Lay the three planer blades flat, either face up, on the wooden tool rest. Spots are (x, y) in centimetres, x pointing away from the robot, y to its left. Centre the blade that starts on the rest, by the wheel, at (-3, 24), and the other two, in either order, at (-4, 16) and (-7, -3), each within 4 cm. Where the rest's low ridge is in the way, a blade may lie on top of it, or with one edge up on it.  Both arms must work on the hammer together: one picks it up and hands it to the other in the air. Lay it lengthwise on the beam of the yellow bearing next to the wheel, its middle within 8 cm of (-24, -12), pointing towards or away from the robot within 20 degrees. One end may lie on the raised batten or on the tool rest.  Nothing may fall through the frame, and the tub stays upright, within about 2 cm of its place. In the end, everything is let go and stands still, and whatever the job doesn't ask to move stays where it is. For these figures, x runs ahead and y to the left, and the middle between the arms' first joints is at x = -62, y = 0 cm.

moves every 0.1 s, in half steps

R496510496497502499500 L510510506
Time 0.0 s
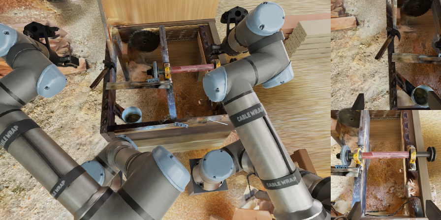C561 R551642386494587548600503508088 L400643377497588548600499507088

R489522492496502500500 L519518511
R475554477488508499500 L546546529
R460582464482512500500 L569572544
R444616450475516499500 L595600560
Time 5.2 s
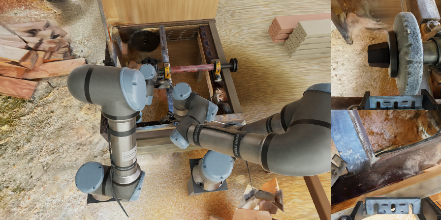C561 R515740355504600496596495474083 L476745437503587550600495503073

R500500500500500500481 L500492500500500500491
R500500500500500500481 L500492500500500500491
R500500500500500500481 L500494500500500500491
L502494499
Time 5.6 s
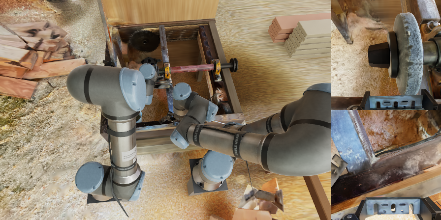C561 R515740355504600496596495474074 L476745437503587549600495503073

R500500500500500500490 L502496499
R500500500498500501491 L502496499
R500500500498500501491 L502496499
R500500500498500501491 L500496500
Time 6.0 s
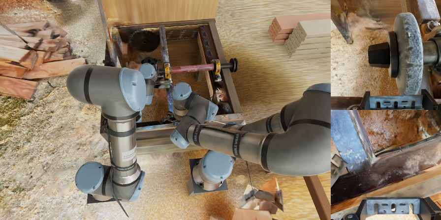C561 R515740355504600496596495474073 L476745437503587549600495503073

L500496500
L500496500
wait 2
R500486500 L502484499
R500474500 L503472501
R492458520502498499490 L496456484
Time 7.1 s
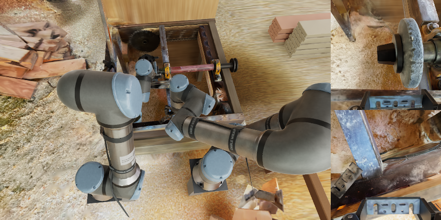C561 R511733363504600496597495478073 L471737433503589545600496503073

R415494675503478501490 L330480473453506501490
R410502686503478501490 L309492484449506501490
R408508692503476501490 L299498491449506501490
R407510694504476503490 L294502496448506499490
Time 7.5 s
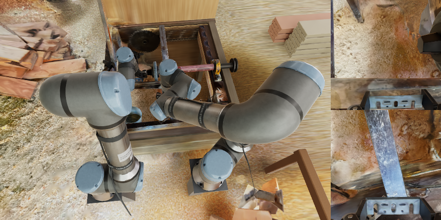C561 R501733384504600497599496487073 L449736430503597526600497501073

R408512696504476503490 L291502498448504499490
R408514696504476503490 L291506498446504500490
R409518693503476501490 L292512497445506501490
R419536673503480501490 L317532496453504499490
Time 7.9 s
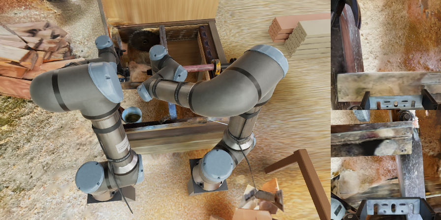C561 R489735407503600499600497497073 L425737431503600504600497500073

R431552649503482501490 L340548498460504500490
R451564607503488501490 L386560497473504500490
R467570572503492501490 L425568497482502500490
R481562543 L456562497491502500490
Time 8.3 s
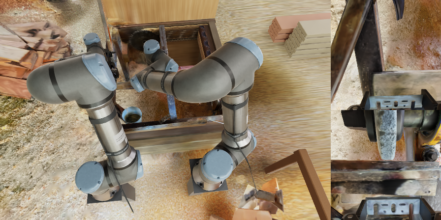C561 R483742421503600500600497503073 L409743430503600491600497499073

R491554522 L477554498
R495536512 L488538499
R499522507 L495524498
R500512504 L498516496
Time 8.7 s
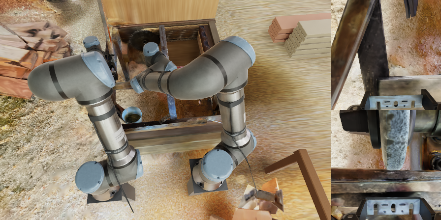C561 R482747423503600501600497503073 L407748431503599490600497498073

R501506502 L498510496
R503504501 L499506498
hold
hold
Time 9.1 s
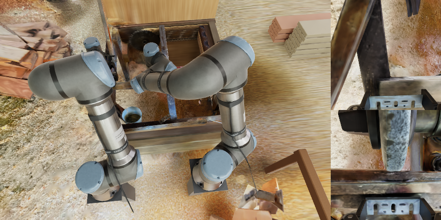C561 R482747423503600501600497503073 L407749430503599489600497498073

hold
hold
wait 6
R498498501500500500514 L500498500500500500514
R498498501500500500510 L500498500500500500510
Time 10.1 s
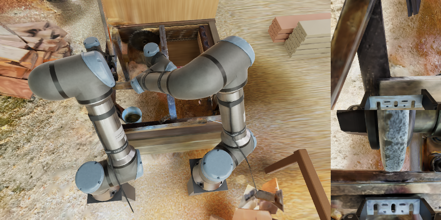C561 R482747423503600501600497503073 L407749430503599489600497498073

R498500501500500500510 L500498500500500500510
R498500501500500500510 L500498500500500500510
R498484501500500500508 L500486500500500500505
R500470500 L500474500
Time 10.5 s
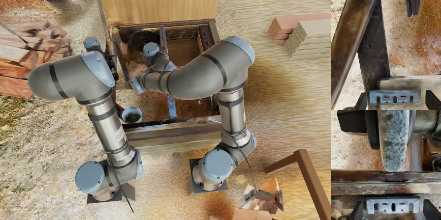C561 R482747423503600500600497503083 L407748430503599489600497498083

R504454478499494498500 L494456505510502497500
R509438455499486498500 L489442510522506495500
R518444406496470497500 L479442521545514491493
R526454364496458497500 L471448528565522487493
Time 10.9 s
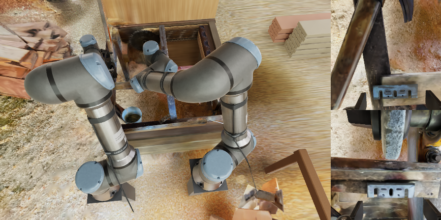C561 R483741418504600500600496509083 L406742432505600498600495496083

R532464327494446496500 L464454536581528484487
R536470305494440496500 L459458539591530481487
R539474292494436496500 L458460541596532481487
R541476287494434496500 L455460540598532482489
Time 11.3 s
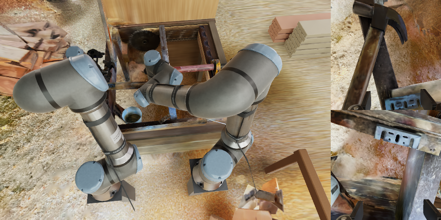C561 R487737396505600499595495532083 L401737437514594532598491482070

R540490303496438496500 L455460540600534481488
R539504319496442496500 L457460539600534481490
R531524366496456497500 L462470537600534481489
R524538410498472496500 L466476535600532481490
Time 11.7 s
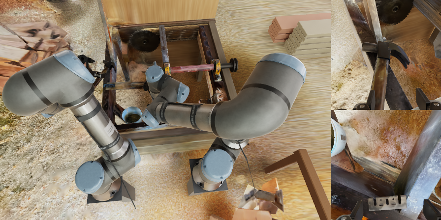C561 R491737375507600498584495554083 L396733443528571564594494465060

R514534448499484498500 L473492536586528484491
R509524473500492500500 L478506536572524486493
R504514487 L488524530547516492500
R504508494 L495534530529510495500
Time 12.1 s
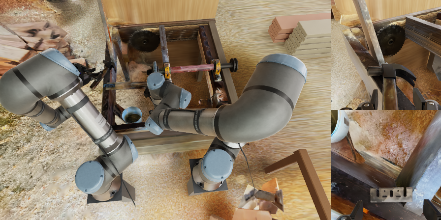C561 R492740370508600498582494558083 L393732448539546580589502455052

R501504497 L499532521514506497500
L500524513508502498500
L501516506
L502510504
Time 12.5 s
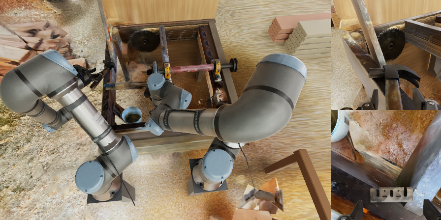C561 R492740370508600498581495558083 L393735450541542581589503454052

L503508501
L502506499
L502504499
hold
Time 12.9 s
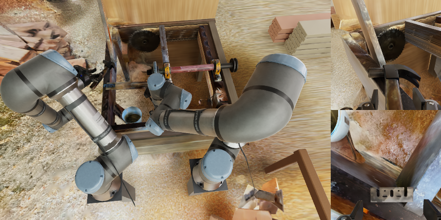C561 R492740370508600498581495558083 L393736450541542581589503454052

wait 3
R502508499 L504510507
R502518499 L504518513
R504536500 L509536527499500503500
R506552499 L512552537
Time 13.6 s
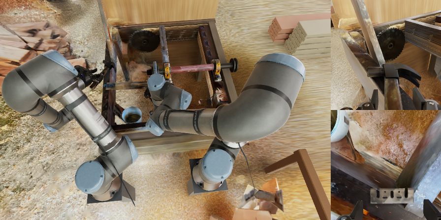C561 R492741370508600498581495558083 L394737451541542581589503454052

R506554499 L513552538
R506552499 L513548534
R504544500 L510540529
R504538500 L510534524
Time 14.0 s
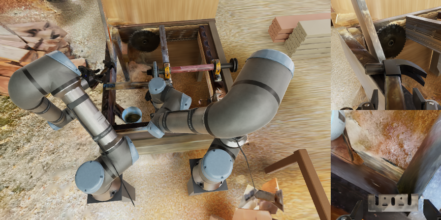C561 R493748370508600498581495558083 L395744455541542581589504454052

R504526500 L506524517
R504518498 L504516512
R504510498 L501508506
R502506499 L500504504
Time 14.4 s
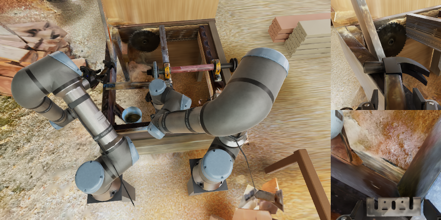C561 R493750370508600498581495558083 L396746457540542581589504454052

R502504499
hold
hold
hold
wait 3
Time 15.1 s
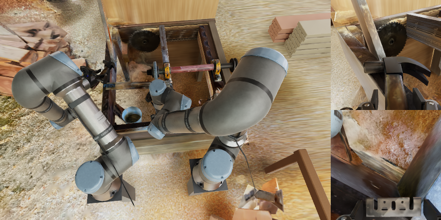C561 R493751370508600498581495558083 L396747457540542581589504454052

R500500500500500500481 L499498498500500500460
R501500502500500500481 L499498498500500500460
R501500502500500500481 L499498498500500500460
hold
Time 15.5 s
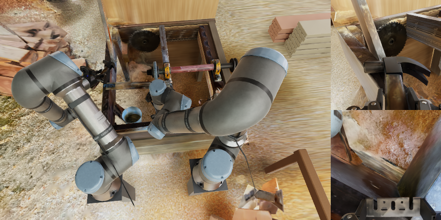C561 R493751370508600498581495558074 L396746457540543581589504454035

R500500500
L500500500500500500509
L500500500500500500509
R498500501500500500514 L500500500500500500509
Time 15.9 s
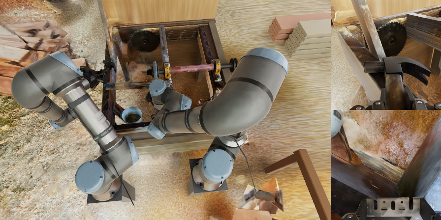C561 R493751370508600498581495558074 L396746457540543581589504454031

R498486501500500500491 L500490500500500500470
R500474500500500500491 L500478500500500500468
R491442509500502500491 L500466500500500500461
R480414519501506502490 L500456500500500500461
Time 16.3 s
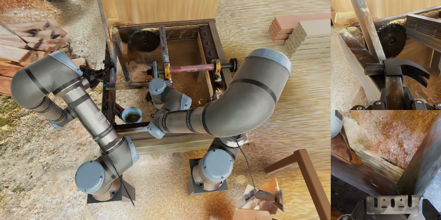C561 R493748370508600498581494558073 L396744457540543581589504454029

R445412550504518503483 L500452500500500500471
R412420580504528504500 L500450500500500500471
R500500500500500500500 L500500500500500500471
R500500500500500500500 L500500500
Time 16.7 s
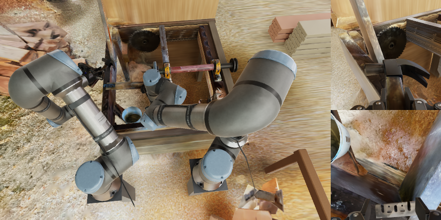C561 R487740375507600499585495552064 L396740457540543581589504454029

R521512483499494498500 L500508500
R513506487 L500508500
R505500493
R501498497
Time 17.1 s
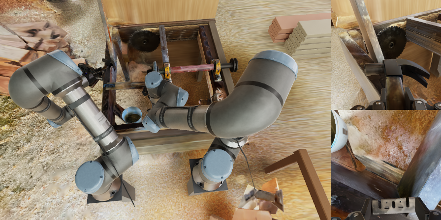C561 R489742373508600499584494554064 L396740457540543581589504454029

hold
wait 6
R502500499500508500500
R502500499500516500500
R504500498502538499495
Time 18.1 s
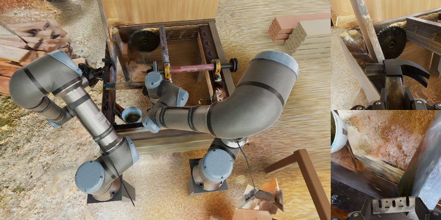C561 R489741373508600499585494552064 L396741457540543581589504454030

R504498496503558496495
R506498495506580495490
R508498494506596495490
R508498494508606494488
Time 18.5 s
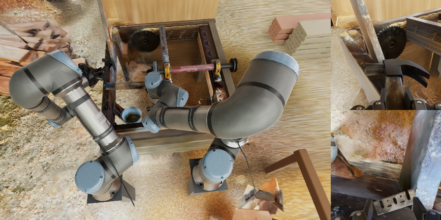C561 R490741372509600498597492525058 L396741457540543581589504454030

R508500494507610492491
R508500494507614492488
R508500494507614492491
R508502494507614492489
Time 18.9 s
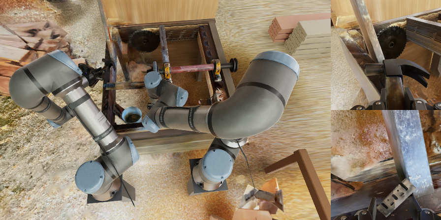C561 R491741372511599497597489478049 L396741457540543581589504454030

R508502494507616492491
R506502495507614492489
R506504495507612492491
R509516491505592493492
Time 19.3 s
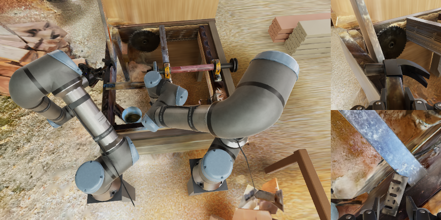C561 R492741371512599494576487436040 L396741457540543581589504454030

R514528488504572496495
R513536489503546496500
R513544491502528499500
R510542493502514499500
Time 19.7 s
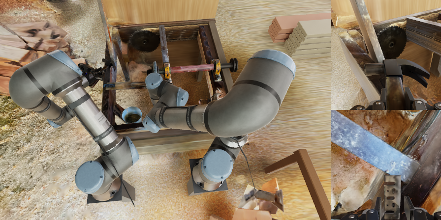C561 R493745370512599493559487420035 L396741457540543581589504454030

R509540496500506500500
R505530497
R504522498
R504514498
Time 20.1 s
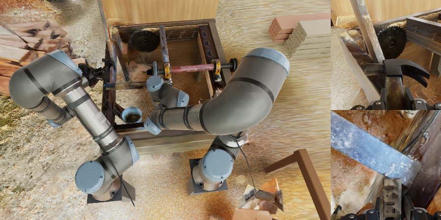C561 R494748369512599493557487419035 L396741457540543581589504454030

R502508499
R502504499
hold
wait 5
R500500500500500500493
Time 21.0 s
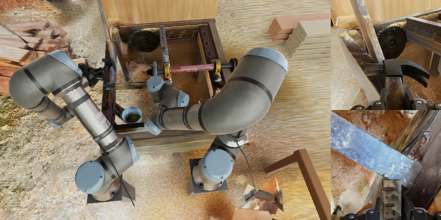C561 R494749369512599493557487419035 L396741457540543581589504454030

R499500503500500500493
R499500503500500500488
R499500503500500500488
R498500501500500500468
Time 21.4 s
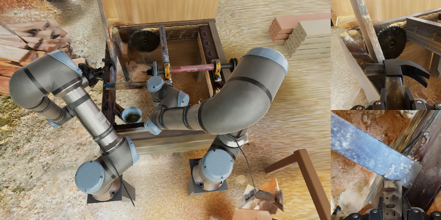C561 R494749369512599493557487419028 L396741457540543581589504454030

R498500501500500500471
R498500501500500500474
R500500500500500500475
R500500500500500500475
hold
R500494500 L500492500
R500488500 L500486500
R500484500 L500478500
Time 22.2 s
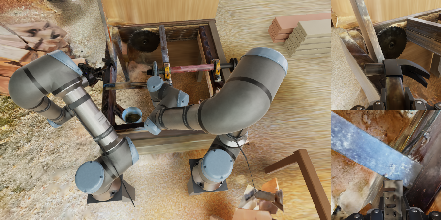C561 R494749369512599492557487419026 L396740457540542581589504454030

R500478500 L500474500
R500482500 L500480500
R500488500 L500486500
R500492500 L500492500
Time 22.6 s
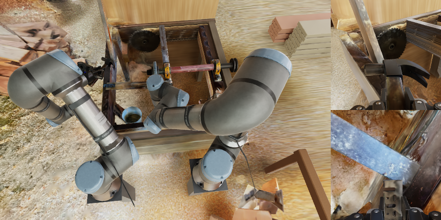C561 R494747369512599492557487419026 L396737457540542581589504454030

R500496500
hold
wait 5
R492488506
R486476512500504500490
